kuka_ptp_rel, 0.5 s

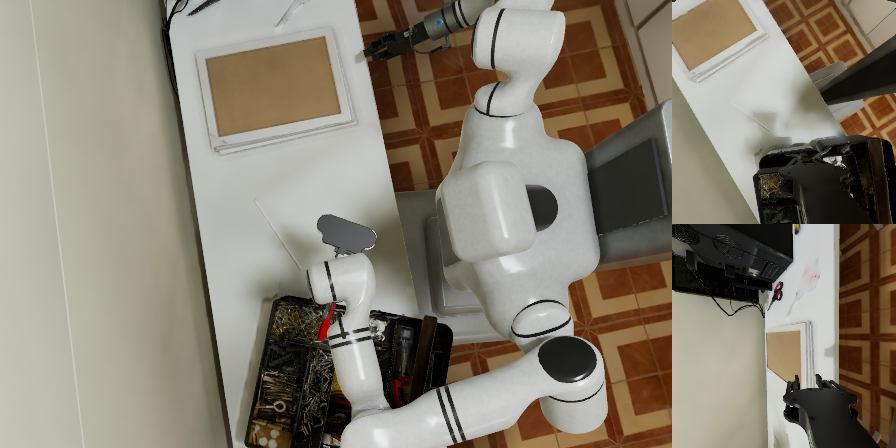R joints -32 79 -147 -46 -144 66 289, 125 -454 90, 85 8 -53, -52 -5 -85, 36. L joints -76 -90 139 94 100 86 -147, 272 67 191, 0 0 -100, -89 45 0, 0. Camera 277 112 1301, -2 -15 -99, -99 12 0

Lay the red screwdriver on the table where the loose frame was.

R: GRIP(37.2)
L: PTP_REL {A1 2.85, A2 5.67, A3 -2.17, A4 1.50, A5 -2.52, A6 0.47, A7 5.05}
L: GRIP(26.0)
